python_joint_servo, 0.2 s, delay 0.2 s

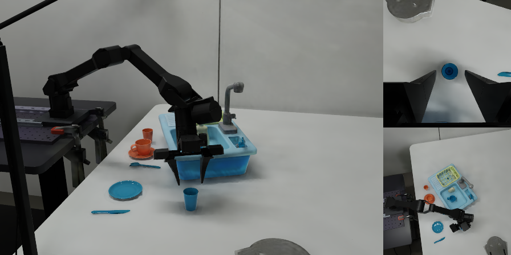R joints -21 155 124 -40 20 45, 515 -263 85, 16 -43 -89, -94 -35 -1, 58. Camera 695 -1136 590, -18 91 -37, 98 20 0
arm.servo_j([-0.370, 2.712, 2.170, -0.693, 0.349, 0.787])
arm.gripper.move(0.058)

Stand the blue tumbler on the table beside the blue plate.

arm.servo_j([-0.375, 2.771, 2.199, -0.661, 0.346, 0.784])
